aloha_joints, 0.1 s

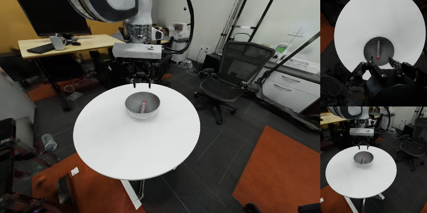R joints -10 32 9 -99 -9 131 -46, 670 -29 160, 0 -2 -100, -74 67 -2, 60. Camera 439 -377 415, 53 53 -67, 74 -67 6
[-0.175, 0.555, 0.156, -1.722, -0.148, 2.286, -0.799, 0.68]

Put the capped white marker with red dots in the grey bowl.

[-0.185, 0.563, 0.167, -1.719, -0.129, 2.280, -0.818, 0.69]
